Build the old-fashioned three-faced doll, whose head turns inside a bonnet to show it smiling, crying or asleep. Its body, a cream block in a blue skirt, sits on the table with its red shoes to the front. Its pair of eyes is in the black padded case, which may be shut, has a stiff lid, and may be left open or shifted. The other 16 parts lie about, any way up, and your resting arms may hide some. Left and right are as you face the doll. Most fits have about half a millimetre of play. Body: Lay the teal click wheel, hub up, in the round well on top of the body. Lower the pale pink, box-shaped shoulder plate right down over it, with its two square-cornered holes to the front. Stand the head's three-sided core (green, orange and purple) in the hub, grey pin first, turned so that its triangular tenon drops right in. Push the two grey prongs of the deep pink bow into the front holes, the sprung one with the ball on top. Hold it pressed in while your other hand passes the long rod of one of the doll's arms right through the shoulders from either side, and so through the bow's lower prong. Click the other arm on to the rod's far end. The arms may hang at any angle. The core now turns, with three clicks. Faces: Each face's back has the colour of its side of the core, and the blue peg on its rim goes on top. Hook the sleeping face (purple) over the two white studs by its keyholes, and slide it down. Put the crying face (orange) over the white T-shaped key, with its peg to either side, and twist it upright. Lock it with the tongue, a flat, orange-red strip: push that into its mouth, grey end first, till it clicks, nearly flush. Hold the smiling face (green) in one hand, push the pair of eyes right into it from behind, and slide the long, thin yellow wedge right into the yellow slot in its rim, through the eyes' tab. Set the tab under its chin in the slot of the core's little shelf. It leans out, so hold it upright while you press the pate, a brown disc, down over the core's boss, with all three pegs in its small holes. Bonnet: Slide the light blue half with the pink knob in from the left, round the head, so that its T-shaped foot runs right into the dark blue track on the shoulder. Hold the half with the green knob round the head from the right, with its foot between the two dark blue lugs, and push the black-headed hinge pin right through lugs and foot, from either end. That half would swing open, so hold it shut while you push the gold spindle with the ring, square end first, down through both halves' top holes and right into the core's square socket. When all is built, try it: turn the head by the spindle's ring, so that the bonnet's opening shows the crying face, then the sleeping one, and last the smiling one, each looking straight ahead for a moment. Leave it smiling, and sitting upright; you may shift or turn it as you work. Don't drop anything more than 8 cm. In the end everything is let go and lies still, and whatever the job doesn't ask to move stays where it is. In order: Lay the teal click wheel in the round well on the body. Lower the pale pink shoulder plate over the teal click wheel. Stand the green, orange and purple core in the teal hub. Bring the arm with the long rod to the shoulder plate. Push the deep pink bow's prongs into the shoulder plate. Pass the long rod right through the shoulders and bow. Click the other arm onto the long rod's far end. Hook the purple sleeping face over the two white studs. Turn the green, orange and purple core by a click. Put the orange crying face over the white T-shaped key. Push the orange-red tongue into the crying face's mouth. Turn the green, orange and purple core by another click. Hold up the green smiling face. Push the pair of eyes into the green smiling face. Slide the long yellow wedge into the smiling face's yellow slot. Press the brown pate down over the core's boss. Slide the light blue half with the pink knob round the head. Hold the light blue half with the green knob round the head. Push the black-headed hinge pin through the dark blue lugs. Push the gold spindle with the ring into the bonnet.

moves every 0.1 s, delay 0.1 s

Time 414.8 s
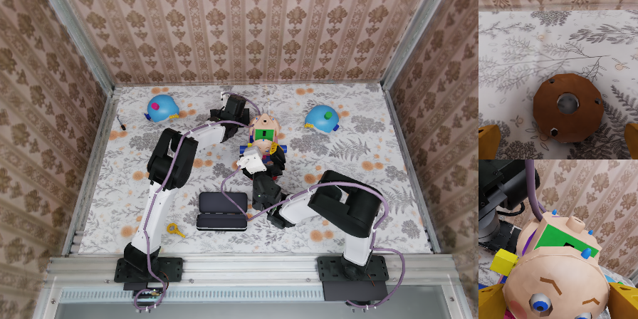C561 R510700370504502600587450498070 L482734430497561579600500504089

hold
hold
hold
hold
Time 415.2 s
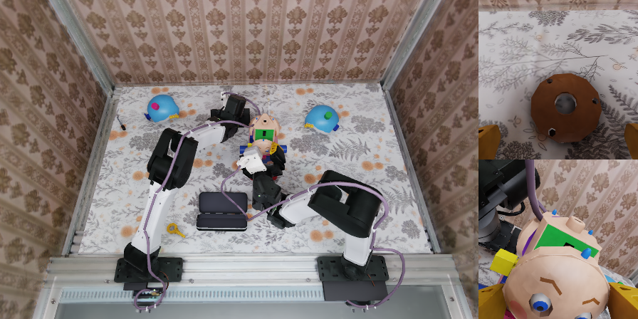C561 R510700370504502600587450498070 L482734430498562579600500503089

hold
L501502505501498500500
L502505509501497500500
L501508512500495500500
L498511511499494501500
L495511510499493501500
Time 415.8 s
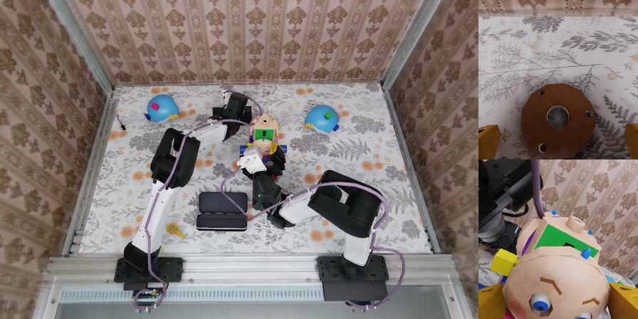C561 R510700370504502600587450497070 L484734433498561580600498503089

L493510508499493502500
L490509507499494502500
L489508506499495502500
L489507504500495502500
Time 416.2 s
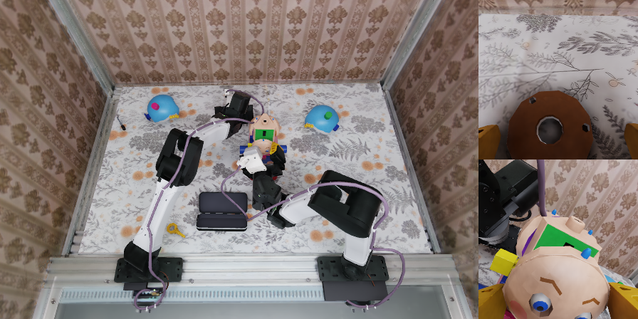C561 R510700370504502600587450497070 L486737436497561579600498505089

L488506505500495502500
L489507506500495502500
L490505506500495502500
L489506505500496502500
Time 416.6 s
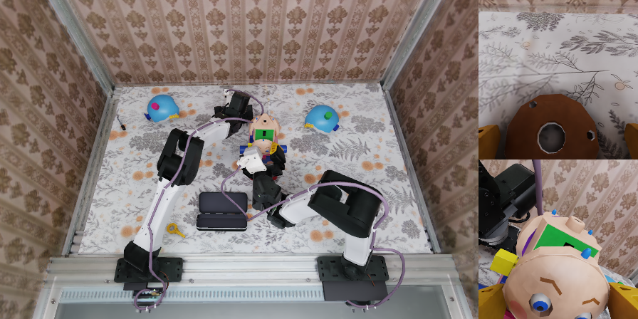C561 R510700370504502600587450497070 L485739438496561579600498506089

L489507505500496502500
L489506504500496502500
L491504503500496502500
L492502501500496502500
